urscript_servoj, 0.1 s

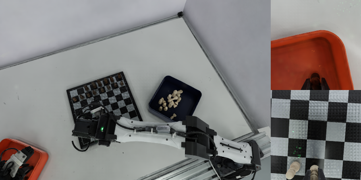R joints 61 147 133 -61 19 55, 314 55 48, 40 4 -92, 7 -100 -2, 10. L joints 9 84 39 -34 20 62, 258 385 38, 22 -31 -92, -82 -57 -1, 15. Camera 127 -12 771, 36 -14 -92, -36 -93 0
servoj([1.0636, 2.5737, 2.3201, -1.0683, 0.3381, 0.9604]) # right
rq_move(227) # right
servoj([0.1582, 1.4692, 0.6811, -0.5879, 0.3529, 1.0748]) # left
rq_move(215) # left

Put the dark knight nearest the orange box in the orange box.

servoj([1.0614, 2.5739, 2.3173, -1.0657, 0.3378, 0.9593]) # right
rq_move(184) # right
servoj([0.1582, 1.4710, 0.6813, -0.5866, 0.3545, 1.0770]) # left
rq_move(166) # left
